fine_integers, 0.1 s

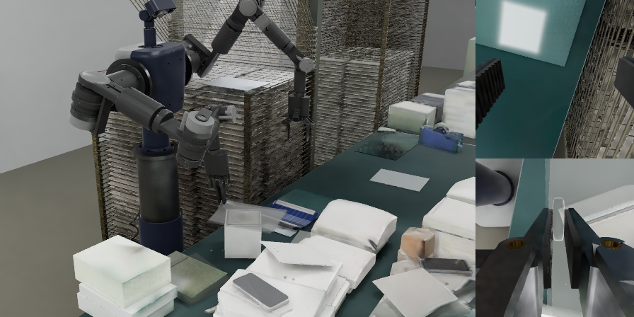R 300 -72 161, 8 13 -99, 100 -1 8, 8. L 461 408 260, 1 -2 -100, -100 2 -1, 75. Camera 943 -1677 951, -32 88 -34, 94 34 0
30005,-7223,16103,-21986,-21792,-2414,845,46123,40836,26003,21902,-22396,331,7480

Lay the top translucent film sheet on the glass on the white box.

29955,-7236,15838,-21929,-21822,-2505,0,46129,40839,26003,21897,-22380,345,7480
